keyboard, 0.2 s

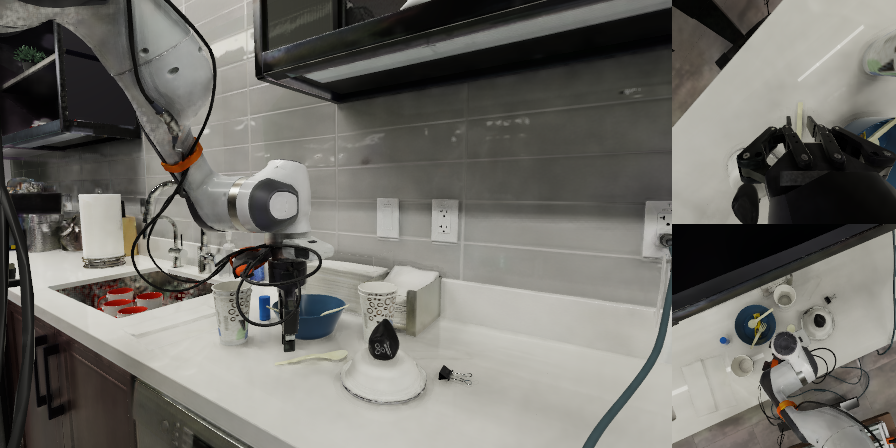R -94 297 680, 0 100 -2, -23 2 97, 34. Camera 345, 0 10 100, 100 1 0

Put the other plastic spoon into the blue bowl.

> f3 s1
